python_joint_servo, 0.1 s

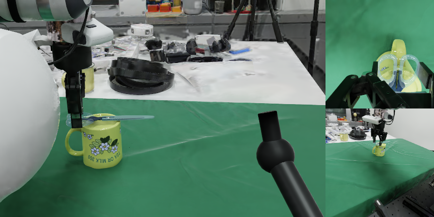R joints -3 16 5 -129 -1 145 80, 541 19 108, 0 2 -100, 98 22 0, 62. Camera -217 -205 464, 92 5 -40, 6 -100 0
arm.servo_j([-0.049, 0.284, 0.079, -2.258, -0.020, 2.538, 1.391])
arm.gripper.move(0.062)

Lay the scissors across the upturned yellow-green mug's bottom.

arm.servo_j([-0.045, 0.301, 0.075, -2.240, -0.050, 2.534, 1.423])
arm.gripper.move(0.023)
